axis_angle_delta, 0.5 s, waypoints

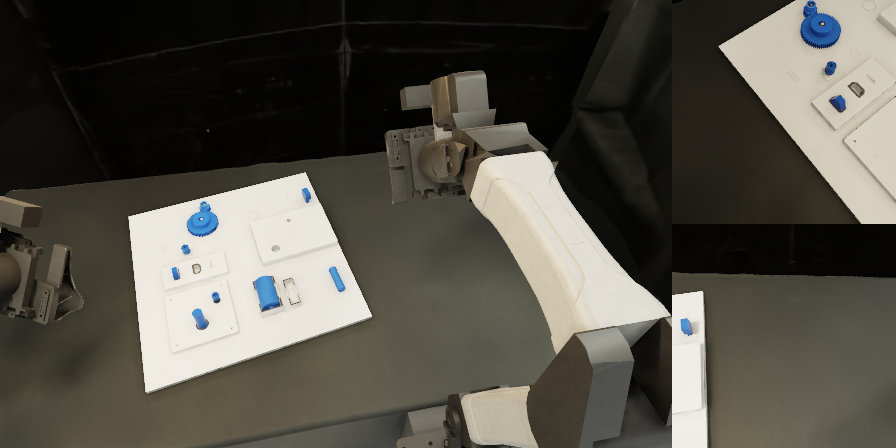R 331 -252 204, 71 0 -71, 0 -100 0, 74. L 279 309 143, 57 -32 -75, -48 -88 1, 74. Camera -123 -30 716, 63 -12 -77, -18 -98 0

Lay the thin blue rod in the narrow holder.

right position: 0.0 0.0 0.0
left position: 0.4 0.2 0.2; rotation: 0.35 -0.92 0.21 1.2
